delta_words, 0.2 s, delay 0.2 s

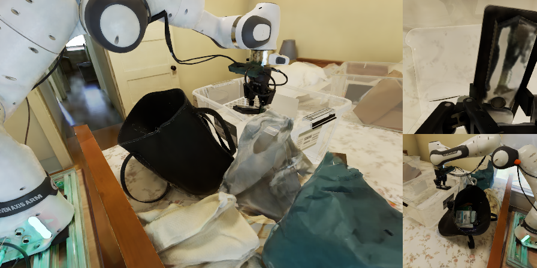R 199 314 736, -3 100 -4, -52 2 86, 51. Camera 544, -2 49 87, 100 5 0

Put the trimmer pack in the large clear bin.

R right 27 down 127 away 17 tipaway 1 tipright 2 close 39
